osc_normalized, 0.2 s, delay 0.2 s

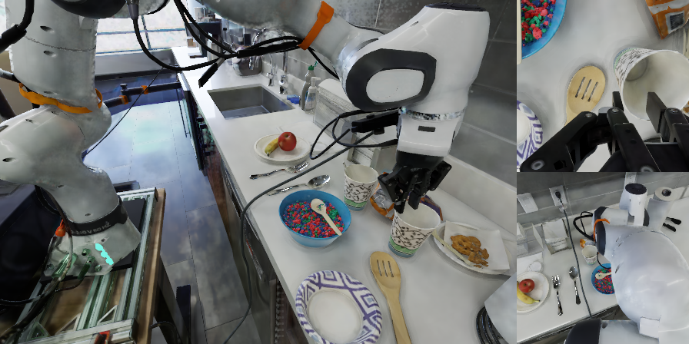R 665 -224 151, 13 0 -99, 99 0 13, 30. Camera 292 -538 506, 17 81 -56, 97 -22 -3

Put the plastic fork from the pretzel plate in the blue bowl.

[0.000, 0.003, -0.085, 0.000, 0.000, 0.000, 0.32]
